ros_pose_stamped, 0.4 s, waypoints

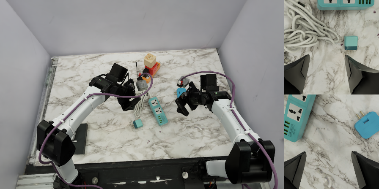R 328 -242 110, 40 49 -77, 73 -68 -6, 89. L 342 24 141, 10 -56 -82, -95 -30 9, 67. Camera -3 -21 889, 45 -1 -89, -6 -100 -1
right_pose: {position: {x: 0.3284, y: -0.2422, z: 0.1102}, orientation: {x: -0.867, y: -0.365, z: -0.299, w: 0.158}}
right_gripper: {position: 0.0893}
left_pose: {position: {x: 0.3417, y: 0.0243, z: 0.1412}, orientation: {x: 0.777, y: -0.553, z: 0.216, w: 0.209}}
left_gripper: {position: 0.0669}

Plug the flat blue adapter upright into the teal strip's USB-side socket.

right_pose: {position: {x: 0.3721, y: -0.2805, z: 0.0951}, orientation: {x: -0.740, y: -0.528, z: -0.326, w: 0.261}}
right_gripper: {position: 0.0894}
left_pose: {position: {x: 0.2944, y: 0.0498, z: 0.1008}, orientation: {x: 0.808, y: -0.581, z: 0.071, w: 0.071}}
left_gripper: {position: 0.0678}
